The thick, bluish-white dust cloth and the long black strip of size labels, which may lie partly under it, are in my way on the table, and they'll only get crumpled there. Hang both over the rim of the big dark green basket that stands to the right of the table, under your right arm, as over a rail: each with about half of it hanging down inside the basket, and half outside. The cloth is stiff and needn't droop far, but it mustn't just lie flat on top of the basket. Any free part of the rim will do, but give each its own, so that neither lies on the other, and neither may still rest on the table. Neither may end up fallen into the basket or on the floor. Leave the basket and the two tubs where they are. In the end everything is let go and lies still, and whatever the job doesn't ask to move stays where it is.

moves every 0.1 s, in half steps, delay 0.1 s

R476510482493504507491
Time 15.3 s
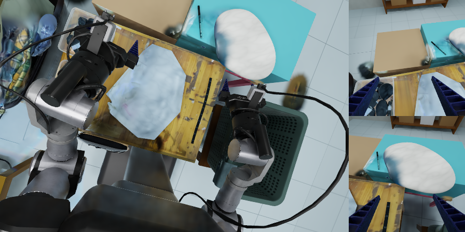C600 R590680265513557581599499484104e562648148 L485653298536558573589502454104e441649200

R453518466486508515491
R447518465485506515495e497498486
R449516465486506515490e514496485
R446518461484506513490
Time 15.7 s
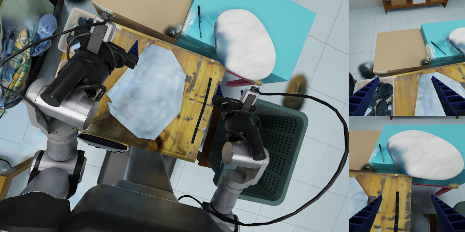C600 R581684258511566574597508478092e560648146 L485653298536558573589502454104e441649200

R449518465485506515494
R447516467487508517490e505498493
R446520461485508515491e514498489
R450518463484504513495
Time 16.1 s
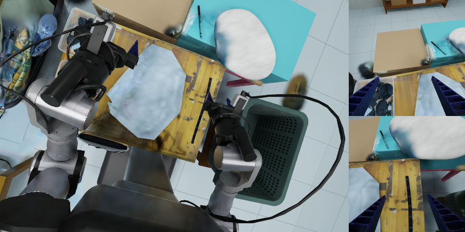C600 R569688250507576565594516471079e559647145 L485653298536558573589502454104e441649200

R451516464486506515490
R444518462485508515491e503498495
R446518463485508515495e518498497
R451516466486506513490
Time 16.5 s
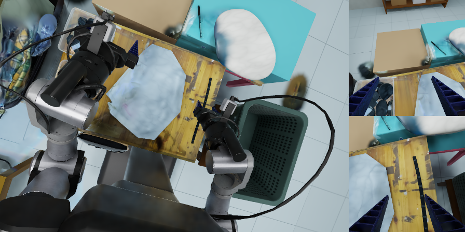C600 R559692242501583556590523463071e558647144 L485653298536558573589502454104e441649200

R446518463485506515490
R449518465485506515495e510498498
R449518465485508515490e522498496
R448520461485506515491
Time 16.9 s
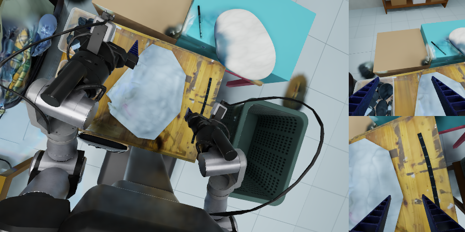C600 R547696234494589545584529454056e558647143 L485653298536558573589502454104e441649200

R448518463486506515495
R448520461485508515490e507498495
R446520461485508515490e518498499
R455518466486504513494
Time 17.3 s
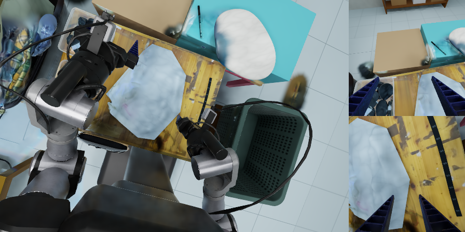C600 R537700226486592536578533446045e559647142 L485653298536558573589502454104e441649200

R472510479491502508500
R476510482493502507491e523498504
R474510480491504508491e533498504
R478510482493502505495
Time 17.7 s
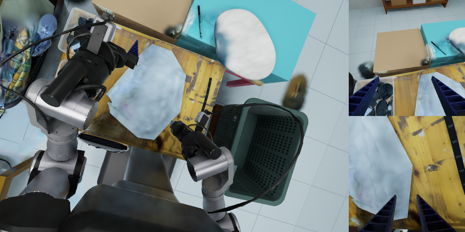C600 R531702222482593531574534442037e562647142 L485653298536558573589502454104e441649200

R479508486495502505500
R483508487495502505500e527498505
R486504490497502505500e539496511
R493504493498500502500
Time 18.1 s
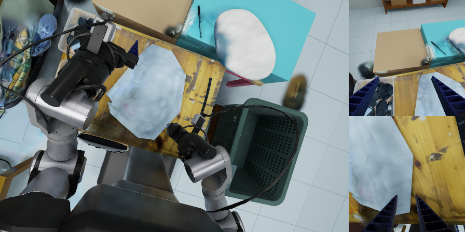C600 R528703220479594529572534440037e564646143 L485653298536558573589502454104e441649200

R488504492496500503500
R488506492496500503500
R486504492496500503500e522498510
R491502496e524498510
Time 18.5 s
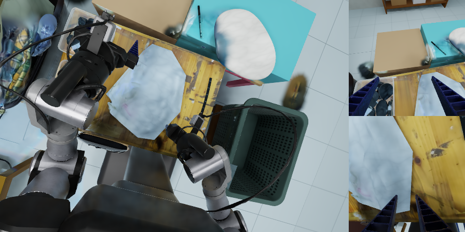C600 R526703219477594527571535438037e567646144 L485653298536558573589502454104e441649200

hold
hold
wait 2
R500506502
R501510504
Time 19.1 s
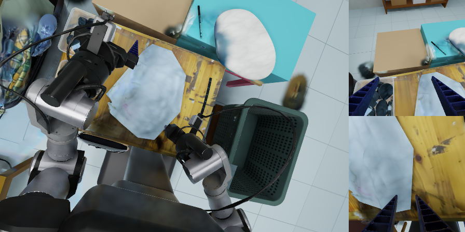C600 R526704219477594527571534439037e569646145 L485653298536558573589502454104e441649200

R503512504
R503512504e518498507
R503512504e520496507
R503510504
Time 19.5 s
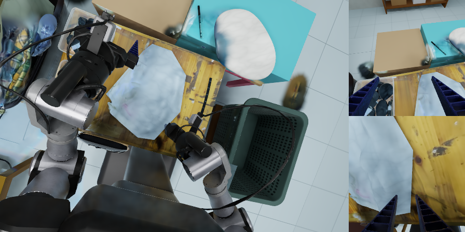C600 R526706220478594527571534439037e571646146 L485653298536558573589502454104e441649200

R501510504
R501512504
R501512504
R501512504
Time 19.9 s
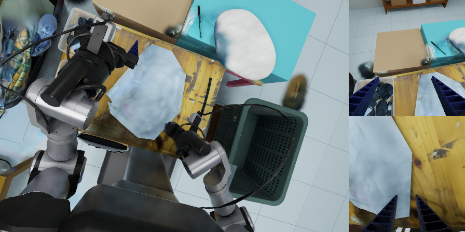C600 R527709220478594526571534439037e572646146 L485653298536558573589502454104e441649200

R501512504
R499510504500500502500e511498506
R499510504e513498506
R502514502
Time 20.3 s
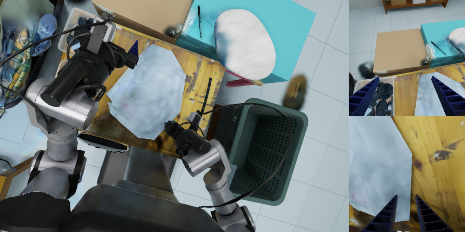C600 R527711221477593527571535439037e572645147 L485653298536558573589502454104e441649200

R502512500
R502512500
R502512500
R500500500
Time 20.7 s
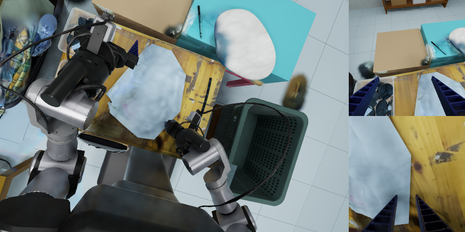C600 R527713221477593527571535439037e573645147 L485653298536558573589502454104e441649200

R500500500
hold
hold
R498500500500500500463
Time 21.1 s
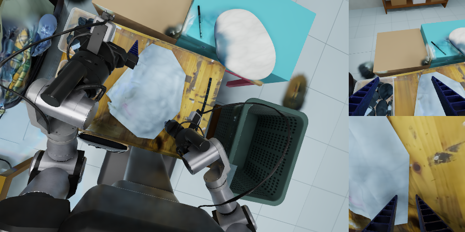C600 R527713221477594527571535439037e573645147 L485653298536558573589502454104e441649200

R498500500500500500463
R500500500500500500478
R500500500500500500491
R500500500500500500491
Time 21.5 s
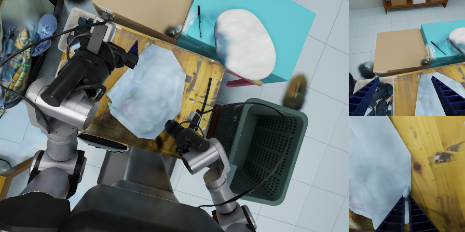C600 R527713221477594527571535439009e573645148 L485653298536558573589502454104e441649200

R500500500500500500491
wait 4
R498456511
R495414519
R492392532
R494392532
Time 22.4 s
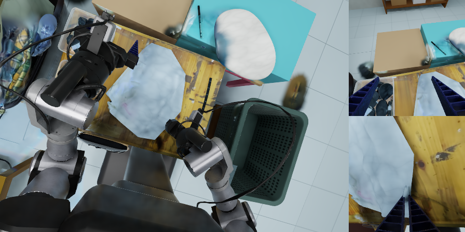C600 R526697224477594525571534438009e573646156 L485653298536558573589502454104e441649200

R496392531
R495392529e521488590
R493392530499498504491e578454624
R498392531497494505491
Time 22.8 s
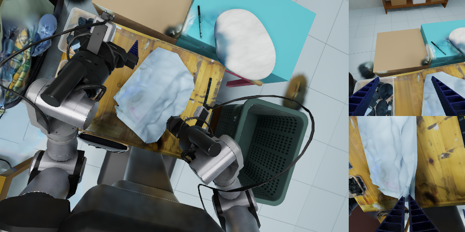C600 R524675229474594523570535438009e579640174 L485653298536558573589502454104e441649200

R502394532495492505491
R500394531493494507491e557410607
R502394532489496508491e544408594
R500394533490494510491
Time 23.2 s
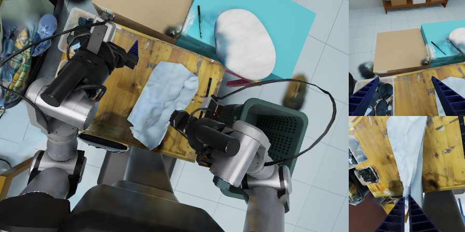C600 R523653233466593513571534439009e590624196 L485653298536558573589502454104e441649200

R498394533490494512492
R497394529488496512492e515414558
R499400529491498508492e514412550
R499408529495500505492
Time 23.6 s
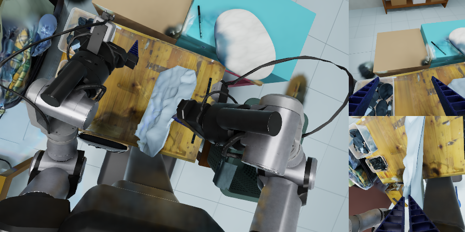C600 R522632238459591504571534439009e592608208 L485653298536558573589502454104e441649200

R498426521
R497440517e510436519
R500460510e518444509
R501478508
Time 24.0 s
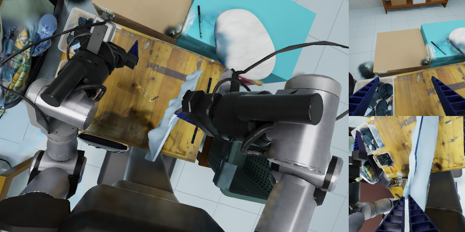C600 R521622241459591504571535439009e593598212 L485653298536558573589502454104e441649200

R500490502
R500496502e508486499
Re507490497
hold
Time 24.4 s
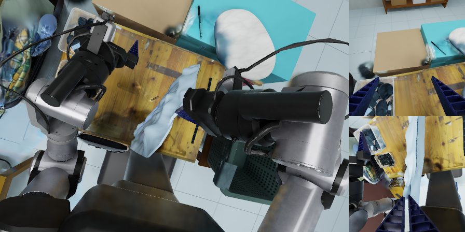C600 R521621241459591504571535438009e594595212 L485653298536558573589502454104e441649200

hold
hold
hold
hold
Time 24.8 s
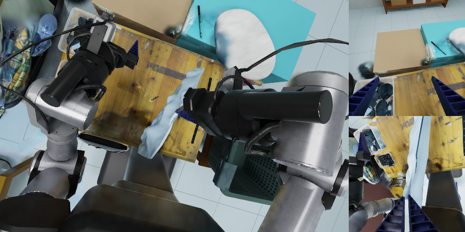C600 R521621241459591504571535438009e595594212 L485653298536558573589502454104e441649200

hold
hold
hold
hold
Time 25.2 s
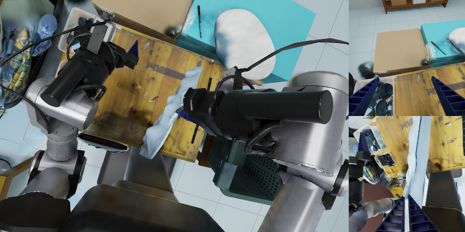C600 R522621241459591504571535438009e595594212 L485653298536558573589502454104e441649200

hold
hold
hold
hold
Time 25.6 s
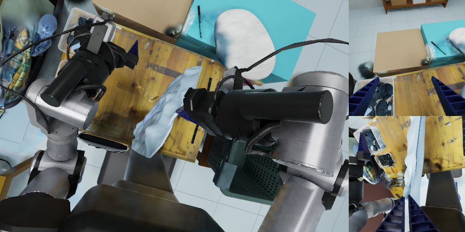C600 R522621241459591504571535438009e595594212 L485653298536558573589502454104e441649200

hold
hold
hold
hold
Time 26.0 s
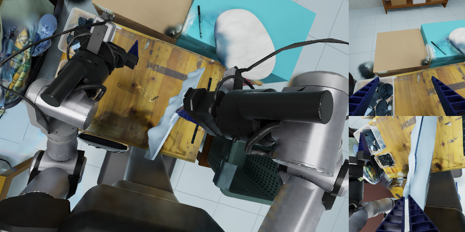C600 R522621241459591504571535438009e595594212 L485653298536558573589502454104e441649200

hold
hold
hold
hold
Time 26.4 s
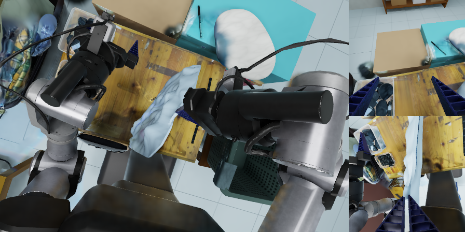C600 R522621241459591504571535438009e595594212 L485653298536558573589502454104e441649200

hold
hold
hold
hold
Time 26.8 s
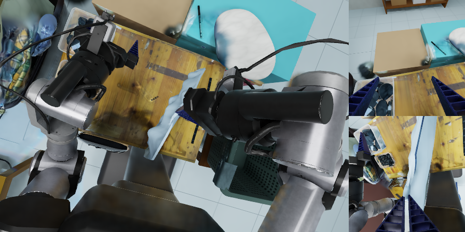C600 R522621241459591504571535438009e595594212 L485653298536558573589502454104e441649200

hold
hold
hold
hold
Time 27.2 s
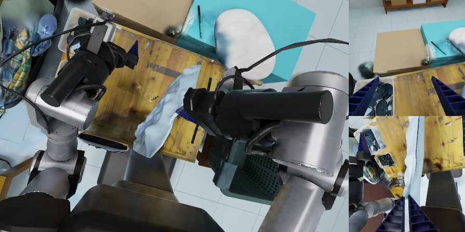C600 R522621241459591504571535438009e595594212 L485653298536558573589502454104e441649200

hold
hold
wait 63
R486506523500500502492 L472500511
R474510548501502504492 L445500522
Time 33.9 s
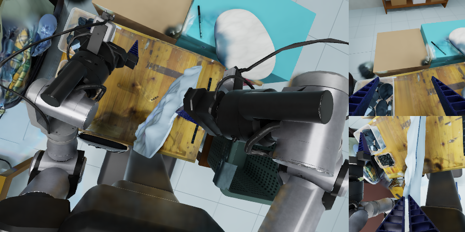C600 R521621243458591504571535438008e594594213 L484653299538558572588501453104e438648201

R469512551501504504492e488480512 L434502527e427482514
R471512550501506504492e492472512 L436502526e421478513
R473514554501506504492 L430504527
R473514552501504504492 L433504525
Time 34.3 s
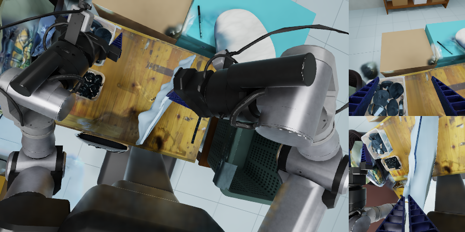C600 R514624256455589507567538436008e589590216 L469653305537558572589502453104e426644203

R470512555501504504492e475484517 L439502524
R467512561501506504492e471480520 L441502523
R473512550 L451502519
R472514548501504504492 L466502513
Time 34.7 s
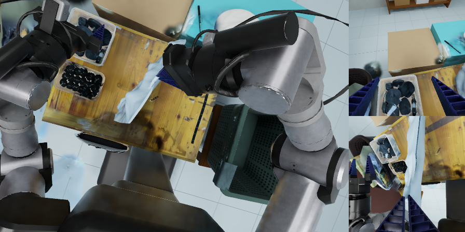C600 R509627266454588508564540434008e584589220 L459653309537558573589502454104e421642204

R468514559501506506492 L477502508
R473512550501506504492 L483502505
R473512550503506504492 L491502504
R470516557503504504492 L496500501
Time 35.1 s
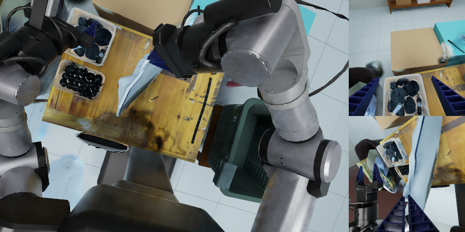C600 R503629277451587511560543433008e577588223 L456653310536558573589502454104e419641204

R487522529
R504522501502500500492
R516526468506498497492
R522528445507496493492
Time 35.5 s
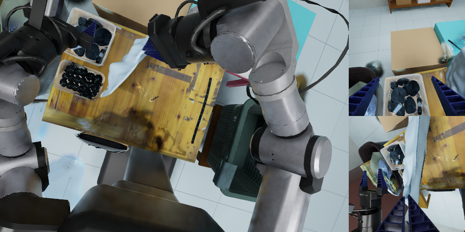C600 R503633278451586514560544433008e577590222 L456653310536558573589502454104e419641204

R518530434510494490492
R510528433512496490492
R506524436510496490492
R505530438510496488492
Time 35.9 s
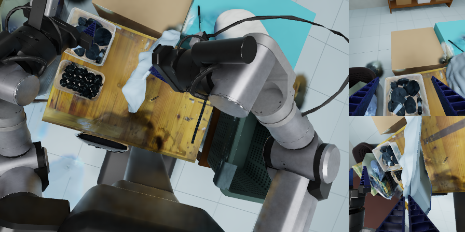C600 R506640264459589520565544438008e587596217 L456653310536558573589502454104e419641204

R503536438510498488492
R501536439510500488492
R503536440510500488492
R505540438508500488493e505530485
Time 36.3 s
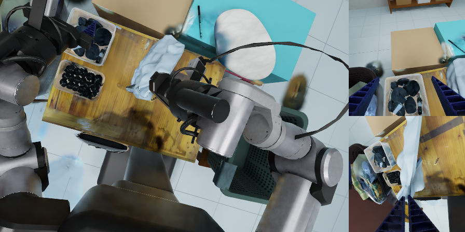C600 R507646254466590526567543440008e590599214 L456653310536558573589502454104e419641204

R505538440508502488493e502530487
R516538442502500491493
R530538445499496494493
R542540451499500494493
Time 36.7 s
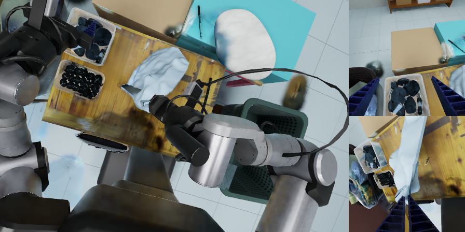C600 R512655242473592529569540440008e595604208 L456653310536558573589502454104e419641204

R541540456
R541542458498498498493
R543544457495498497493
R525528471
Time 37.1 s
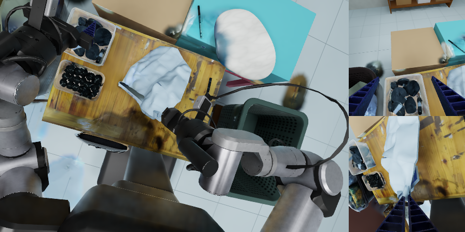C600 R520662234475593528570537440008e602606200 L456653310536558573589502454104e419641204

R522532474
R529544470
R537556460498500498493
R523534473
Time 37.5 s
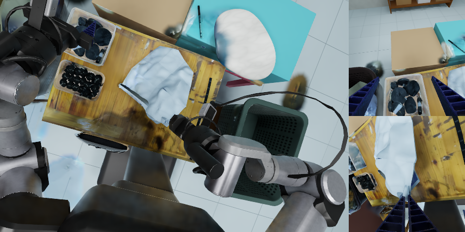C600 R527671228476593527571536439008e607609191 L456653310536558573589502454104e419641204

R520538476
R524550477500500498493e511524451
R530562466e512526445
R518540478
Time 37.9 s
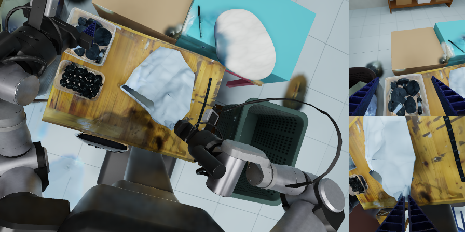C600 R531680224476593528571536440008e610612183 L456653310536558573589502454104e419641204

R517544481
R519556482
R523570473
R515544483
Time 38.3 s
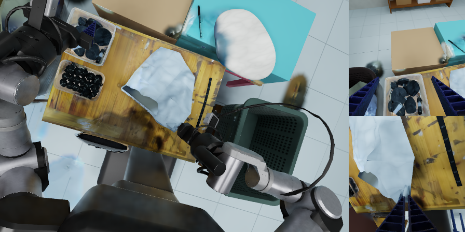C600 R535690221476593528571536439008e611614175 L456653310536558573589502454104e419641204

R512546486
R512554490
R511552484
R506542489e490522478
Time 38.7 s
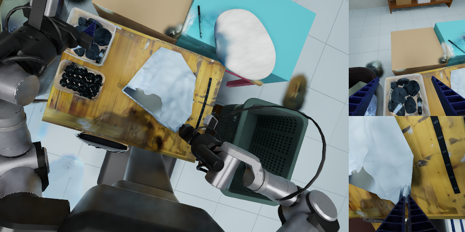C600 R538700219477593527571535439008e611617170 L456653310536558573589502454104e419641204

R502538491e488522480
R503532495
R502524498
R499516496
